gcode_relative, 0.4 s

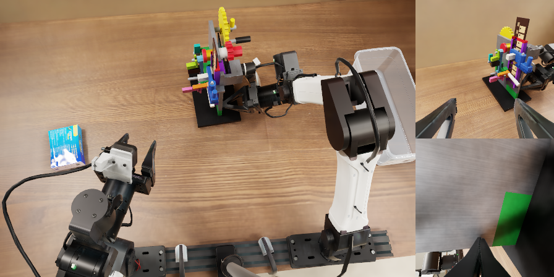R 385 -33 62, 2 96 -29, 19 -29 -94, 0. L 217 170 243, 93 -34 -14, -34 -94 0, 57. Camera -41 47 891, 37 -2 -93, -8 -100 -1

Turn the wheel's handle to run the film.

T1 G91 G1 X-9.8 Y14.8 Z4.6 A1.5 B0.5 C1.9 S0.0
T2 G91 G1 X0.0 Y0.0 Z0.0 A0.0 B0.0 C0.0 S57.5
